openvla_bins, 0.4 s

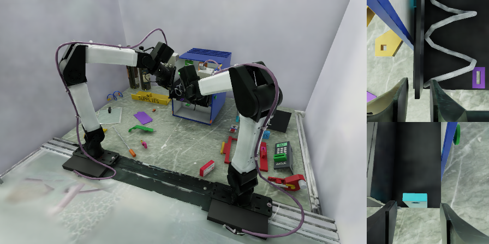R 94 -98 923, 39 -12 91, 90 25 -35, 35. L -67 -176 985, 33 9 94, 90 26 -34, 17. Camera 627, 0 -82 -58

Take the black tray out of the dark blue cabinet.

128 128 128 129 128 128 100 128 128 127 128 128 128 51
